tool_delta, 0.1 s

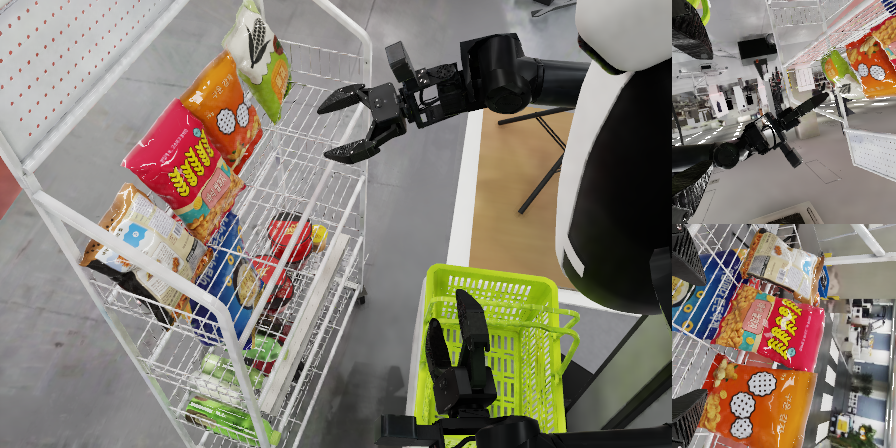R -40 752 777, -94 34 -8, -12 -11 99, 96. L 161 766 450, -8 -8 99, 24 -97 -6, 96. Camera 923, 0 79 61, 100 0 0

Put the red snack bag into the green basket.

R542481534512485475500
